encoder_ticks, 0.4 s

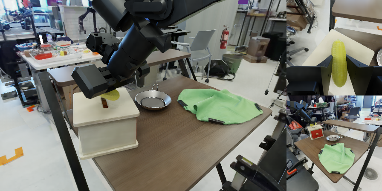R joints 26 141 121 -30 5 10, 571 267 149, 61 21 -77, 27 -96 -5, 22. Camera 213 429 335, 69 -55 -46, -61 -79 3
2348,3654,3426,1705,2104,2158,22

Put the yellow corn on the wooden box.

2348,3661,3421,1719,2104,2155,15
